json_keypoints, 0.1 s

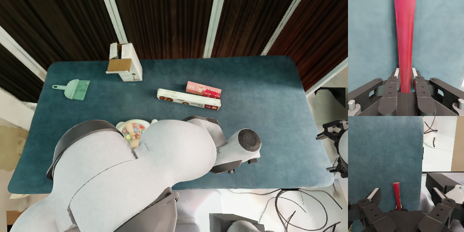R 280 -427 315, 0 0 -100, -100 -5 0, 85. L 307 -197 25, 0 0 -100, -99 -16 0, 19. Camera 150 7 871, 40 3 -92, 2 -100 -2
{"right": {"points": [279.6, -426.5, 434.6, 332.3, -424.4, 314.7, 227.6, -429.6, 314.4]}, "left": {"points": [306.6, -196.7, 144.5, 288.0, -200.1, 24.5, 326.2, -194.0, 24.6]}}

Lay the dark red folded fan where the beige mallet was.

{"right": {"points": [279.5, -426.3, 434.3, 332.3, -424.2, 314.5, 227.5, -429.4, 314.2]}, "left": {"points": [306.5, -195.6, 155.0, 297.0, -197.6, 35.0, 317.0, -194.4, 35.1]}}
